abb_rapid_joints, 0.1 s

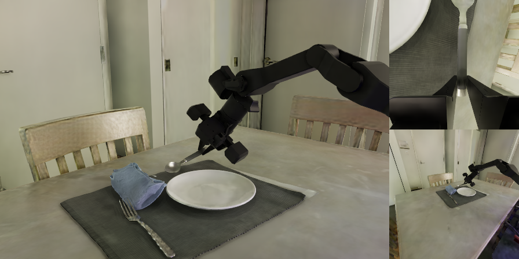R joints -13 150 131 -34 -10 -105, 632 -120 60, 61 3 -79, 78 9 61, 11. Camera 99 504 320, 65 -72 -24, -74 -67 0
MoveAbsJ [-13.3,150.3,130.8,-33.6,-10.0,-105.5], vmax, fine, tool0;
g_MoveTo 10.7;

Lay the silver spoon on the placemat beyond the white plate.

MoveAbsJ [-13.2,150.8,130.9,-33.3,-9.8,-105.4], vmax, fine, tool0;
g_MoveTo 0.0;
